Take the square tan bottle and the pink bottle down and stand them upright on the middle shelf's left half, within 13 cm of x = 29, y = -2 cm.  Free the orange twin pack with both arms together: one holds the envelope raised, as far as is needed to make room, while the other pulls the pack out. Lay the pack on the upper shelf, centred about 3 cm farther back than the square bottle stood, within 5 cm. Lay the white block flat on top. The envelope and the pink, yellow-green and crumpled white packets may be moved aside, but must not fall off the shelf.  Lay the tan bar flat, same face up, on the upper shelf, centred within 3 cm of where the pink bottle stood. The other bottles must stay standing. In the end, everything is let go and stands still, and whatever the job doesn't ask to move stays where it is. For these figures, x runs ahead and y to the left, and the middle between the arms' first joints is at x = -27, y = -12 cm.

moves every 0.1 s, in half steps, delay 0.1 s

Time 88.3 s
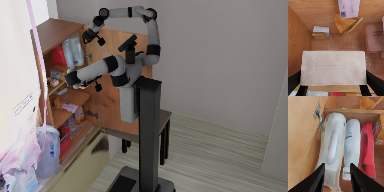C535 R403768788456581538453515413037e509719778 L393831766436567537451501413071e403762666

L481366447e596388426
L473366451502492510490
L469366457506488513490
L465396466504488509490
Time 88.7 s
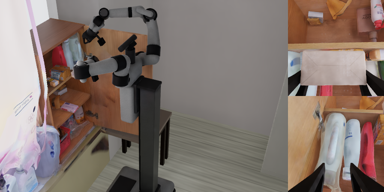C535 R403768788456581538453515413037e509719778 L389806756434566536453500412071e418744653

L456414476503488507490e559456484
L439454501502492505490e523466516
L419476519501494506490
L422508537
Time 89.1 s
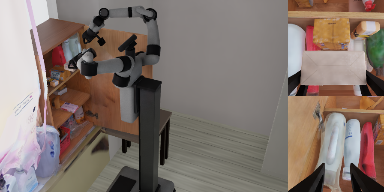C535 R403768788456581538453515413037e509719778 L379791753428562532460501408071e426738650

L425516543
L419516543
L419514543
L451518529
